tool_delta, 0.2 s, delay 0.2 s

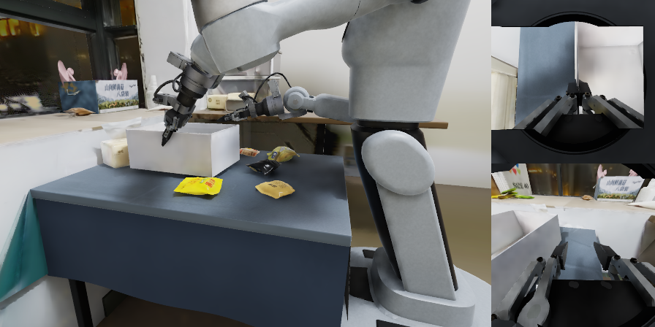R -95 139 1082, -95 26 15, 15 -3 99, 51. L -236 172 793, -52 84 17, 34 2 94, 3. Camera 272, 0 28 96, 100 0 0

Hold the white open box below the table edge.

R500500500500500500498 L517477451499502500497
